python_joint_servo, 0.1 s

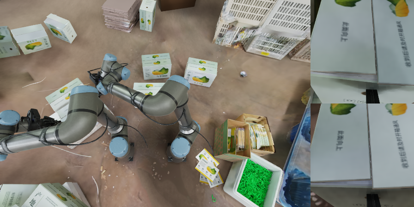R joints -34 -114 -81 -69 130 -74, 346 382 257, -49 45 -74, 73 68 -7, 0. L joints 9 -99 -91 -119 74 147, 145 594 259, 37 -57 -74, -72 -68 17, 0. Camera -175 -43 1151, 46 1 -89, 1 -100 0
right.servo_j([-0.597, -1.995, -1.417, -1.200, 2.275, -1.300])
right.gripper.move(0.000)
left.servo_j([0.161, -1.720, -1.591, -2.072, 1.295, 2.571])
left.gripper.move(0.000)

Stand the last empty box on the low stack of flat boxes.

right.servo_j([-0.594, -2.001, -1.413, -1.193, 2.278, -1.297])
left.servo_j([0.163, -1.723, -1.593, -2.070, 1.294, 2.574])
